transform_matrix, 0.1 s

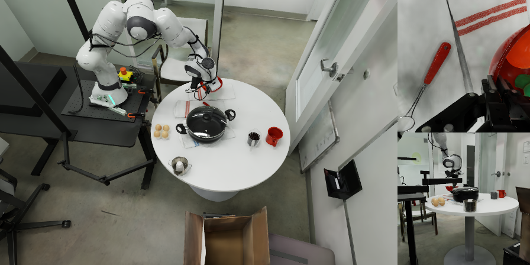R 575 166 108, 2 37 -93, 10 93 37, 3. Camera 607 -929 1171, -5 57 -82, 99 10 1
matrix: -0.995 0.098 0.021 0.575 0.099 0.925 0.366 0.166 0.016 0.367 -0.930 0.108; gripper: 0.003

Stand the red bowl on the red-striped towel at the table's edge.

matrix: -0.997 0.070 0.020 0.578 0.072 0.924 0.375 0.173 0.008 0.375 -0.927 0.086; gripper: 0.000
